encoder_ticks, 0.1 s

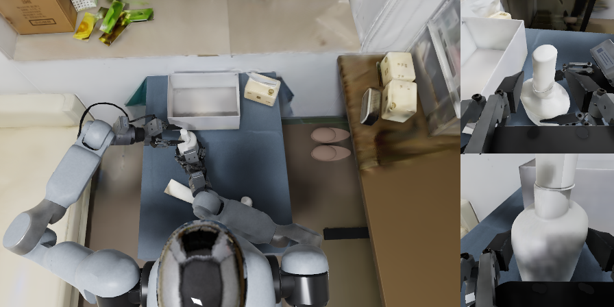R joints -47 76 -34 96 30 -11 48, 509 107 74, 92 27 -29, 28 -96 0, 78. L joints 19 -33 22 -88 -43 8 58, 503 118 164, 16 -87 -47, -98 -17 0, 54. Camera 24 -37 1258, 34 -2 -94, -4 -100 1
1518,2908,1658,3146,2390,1918,2594,78,2260,1670,2298,1049,1559,2140,2702,54

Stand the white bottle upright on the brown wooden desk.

1518,2886,1675,3199,2404,1886,2604,37,2257,1693,2289,1047,1547,2135,2721,54
